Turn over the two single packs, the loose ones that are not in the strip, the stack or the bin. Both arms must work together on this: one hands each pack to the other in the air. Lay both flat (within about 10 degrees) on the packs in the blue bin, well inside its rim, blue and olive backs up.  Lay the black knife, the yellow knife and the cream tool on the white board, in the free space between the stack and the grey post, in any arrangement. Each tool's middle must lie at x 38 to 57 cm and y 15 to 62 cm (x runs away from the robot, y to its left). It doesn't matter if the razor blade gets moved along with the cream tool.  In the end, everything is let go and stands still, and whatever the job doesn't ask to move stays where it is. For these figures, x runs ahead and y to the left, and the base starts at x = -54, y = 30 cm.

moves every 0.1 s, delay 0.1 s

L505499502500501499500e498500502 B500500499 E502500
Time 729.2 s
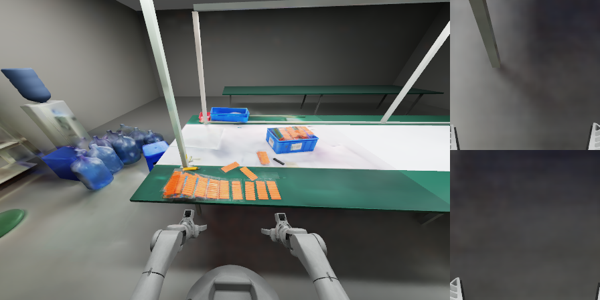C534 R573714345503587549600498497119e552609227 L448715351506585552600498492119e435608231 E500536

L518496507500504495500e494500506
L537491512501508490500e488499512
L553485515501511487500e481497517
L564479512500514484500e476495523
L570472506499517481500e472493527
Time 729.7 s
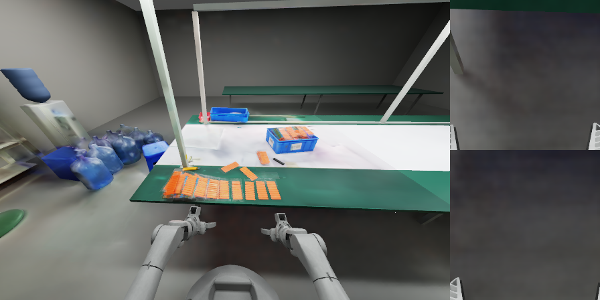C534 R573714345503587549600498497119e552609227 L468711354526582551596482480119e430607236 E500536

L571466496498519480500e469490529
L568460484496521479500e467486531
L561456472494521479500e466483532
L550452464492520480500e467480531
L538449458490518481500e468477530
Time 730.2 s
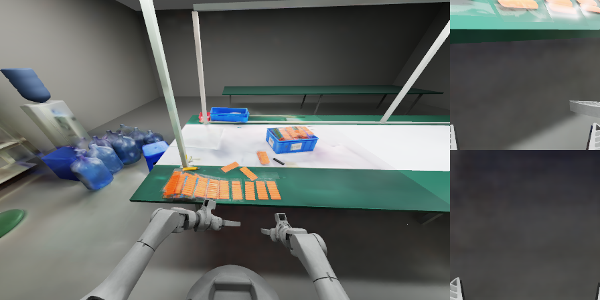C534 R573714345503587549600498497119e552609227 L508692343571566526569444454119e416601250 E500536

L525447456489517482500e469475527
L513448457489515483500e472474524
L504450463489512485500e475475520
L498454469490509488500e479477517
L495460477491507490500e483480513
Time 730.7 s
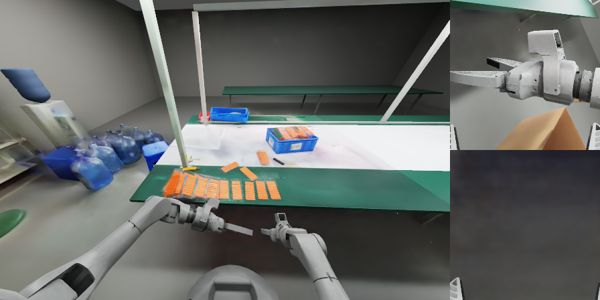C534 R573714345503587549600498497119e552609227 L521665319591541493534417455119e404591262 E500536

L495469484493505493500e488484510
L495481492496502496500e492490506
L497492497e496495502
L499498499
hold
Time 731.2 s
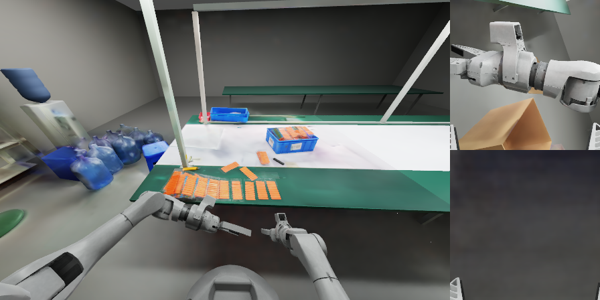C534 R573714345503587549600498497119e552609227 L520655313593532485524411461119e399585265 E500536

L501498500
L501498501
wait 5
Re501500500
R500500501500500501500e503500500
R499499501501500503500e507501498
R498497502502501505500e510501496
R500495502503501506500e514501495
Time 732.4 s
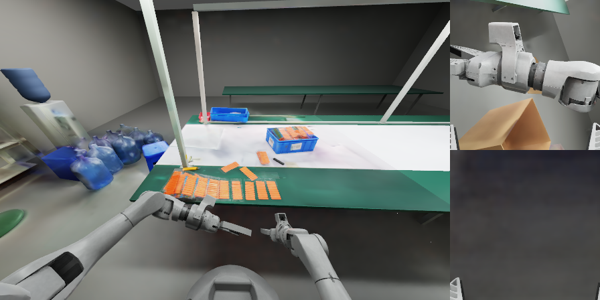C534 R571714345500587549600501497119e554609227 L520654313594532485524411461119e399585265 E500536

R502493503503502507500e517501494
R502491503503502508500e520500494
R503488504503502508500e523500493
R503485504504502509500e525499492
R504482506504502510500e527497491
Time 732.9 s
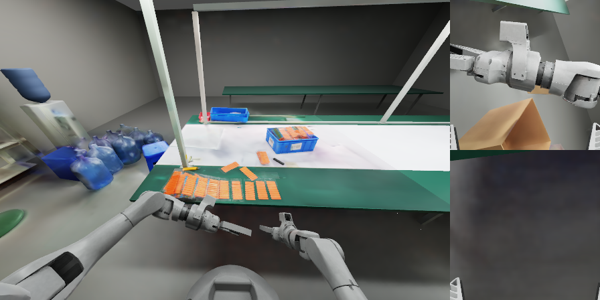C534 R570710347489583555598517494119e562609223 L520654313594532485524411461119e399585265 E500536

R504478506504502511500e529496491
R503474507505503511500e530495491
R503471507505503511500e530493490
R504468507504503512500e531492492
R505465508504503512500e532491493
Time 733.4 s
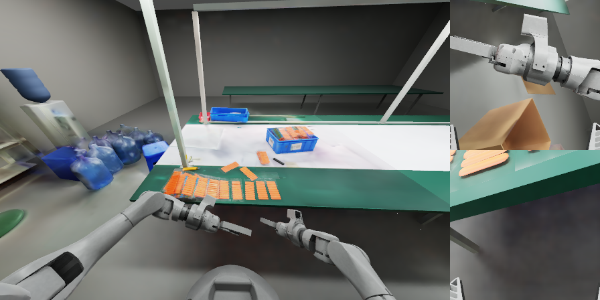C534 R568697350474574562592539492119e576606218 L520654313594532485524411461119e399585265 E500536

R504463508504503512500e531489493
R504461508504503512500e531488494
R504460509503504512500e530487496
R503460508502504512500e529486497
R503460508502503512500e527486498
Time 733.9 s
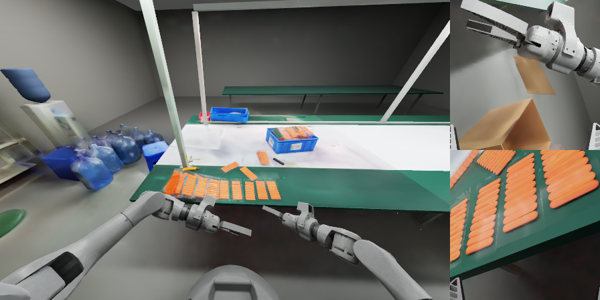C534 R568678354462562569579560490119e590601215 L520654313594532485524411461119e399585265 E500536

R503462508501503512500e526485499
R501463508501503511500e524485500
R502466507501503510500e522485500
R502468506500502509500e520486501
R501471506500502508500e518487502
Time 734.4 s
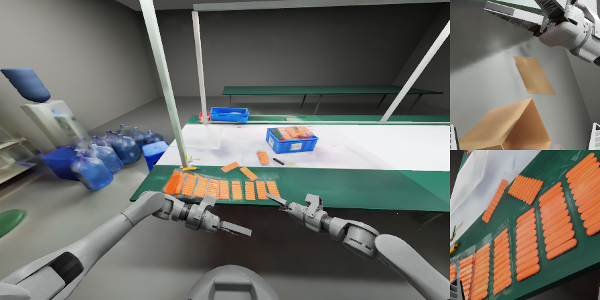C534 R567660357453551572564576488119e602594214 L520654313594532485524411461119e399585265 E500536

R501475506500502507500e515488502
R501480504499502506500e512490502
R501484504499502505500e510492502
R501488503499501504500e507494502
R502493503e505496502
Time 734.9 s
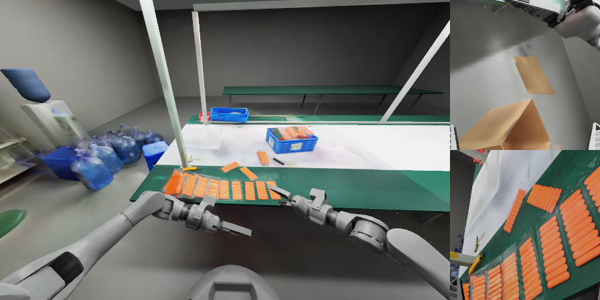C534 R566650359450545573554583485119e608589214 L520654313594532485524411461119e399585265 E500536

R502497502e502498501
hold
hold
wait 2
B505499498
B510498497
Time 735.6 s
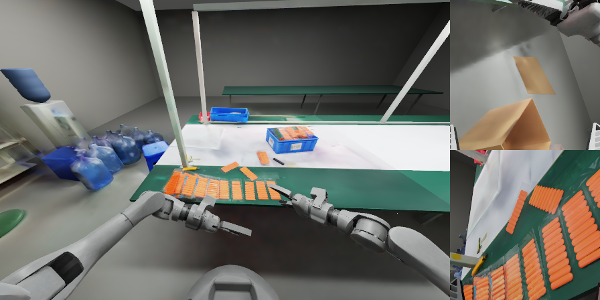C534 R566649359449545573553584485119e609589215 L520654313594532485524411461119e399585266 E500536

B515497496
B518496496
B520495496
B521494496
B521494497
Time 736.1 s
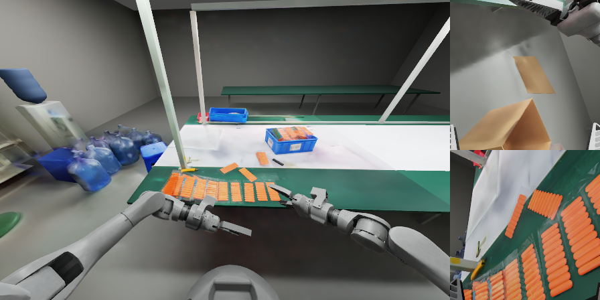C535 R564648360449545573553584485119e608588215 L518654313594532485524411461119e397584265 E500536

B521494496
B521494496
B521494496
B521494496
B521494496
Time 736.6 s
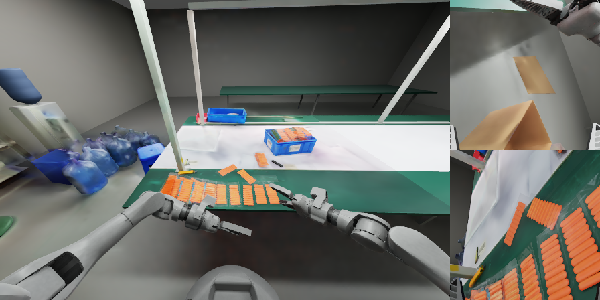C534 R568647360449545573553584485119e611587215 L521653313594532485524411461119e401583265 E500536

B521494496
B521494496
B521494496
B521494496
B521494497
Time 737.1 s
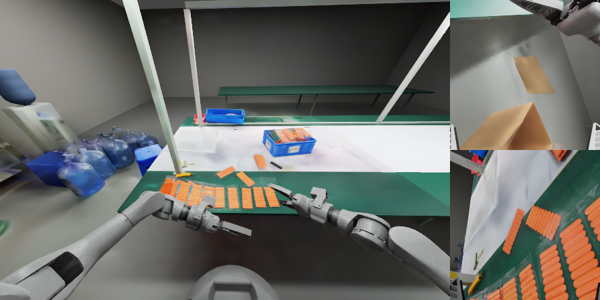C534 R564644359449545573553584485119e607584215 L517650312594532485524411461119e397580264 E500536

B521494497
B521494496
B521494496
B521494496
B521494496
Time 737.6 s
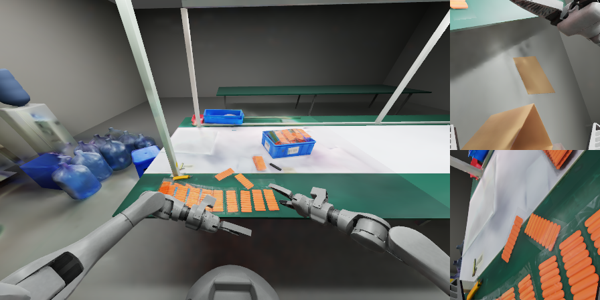C535 R567649364448545573553584486119e611589220 L521654317594532486524411461119e401585268 E500536

B521494496
B521494496
B521494496
B522494496
B522494496
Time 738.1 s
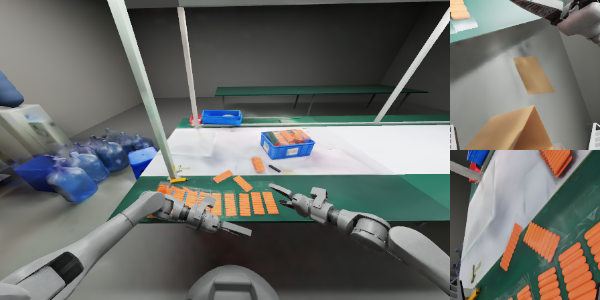C534 R568645360449545573553584485119e612585216 L522651313594532485524411461119e401581265 E500536

B522494496
B521494496
B521494496
B521494496
B521494497
